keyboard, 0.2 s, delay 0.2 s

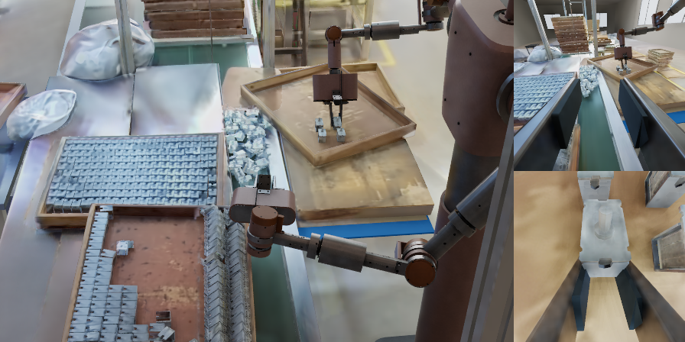R 261 1312 2067, 3 85 -52, -100 1 -5, 20. L 21 1071 1424, 6 15 99, 100 3 -6, 32. Camera 1312, 0 59 81, 100 0 0

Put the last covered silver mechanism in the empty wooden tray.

R> d1 z18 L> x1
